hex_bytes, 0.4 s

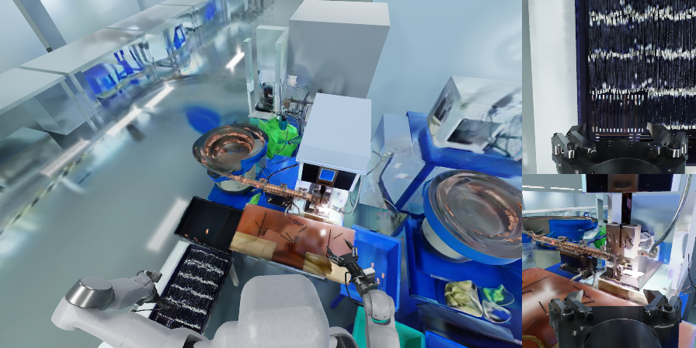R 311 1014 473, -27 27 92, 96 -2 28, 88. L -549 1328 294, -1 100 0, 95 1 -31, 88. Camera 1453, -2 75 66, 100 3 0

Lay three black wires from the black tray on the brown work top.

8008008008008008000007CB83E9DC7F080B807C66
